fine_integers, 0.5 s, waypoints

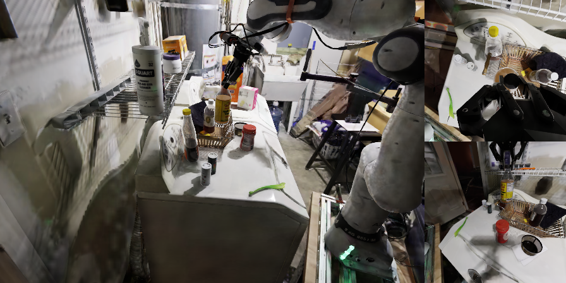R 591 -194 344, 34 24 -91, 59 -81 1, 30. Camera 267 662 621, 33 -78 -53, -90 -42 6
59107,-19359,34410,-28039,-9166,-6175,3012

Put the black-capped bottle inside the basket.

64607,-24907,22007,-27917,-9336,-6174,17
